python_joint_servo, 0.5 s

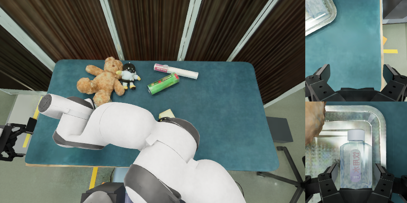R joints 36 53 27 -79 -36 117 94, 424 310 39, 9 -19 -98, -90 -43 0, 60. L joints 12 -11 38 -145 -1 127 97, 275 545 173, -1 -20 -98, -100 5 1, 85. Camera 209 -19 835, 38 2 -93, 1 -100 -1
right.servo_j([0.627, 0.917, 0.466, -1.386, -0.625, 2.045, 1.641])
right.gripper.move(0.060)
left.servo_j([0.215, -0.187, 0.664, -2.530, -0.009, 2.218, 1.698])
left.gripper.move(0.085)

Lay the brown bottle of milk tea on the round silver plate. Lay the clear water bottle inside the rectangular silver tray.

right.servo_j([0.583, 0.717, 0.509, -1.502, -0.550, 1.966, 1.613])
right.gripper.move(0.085)
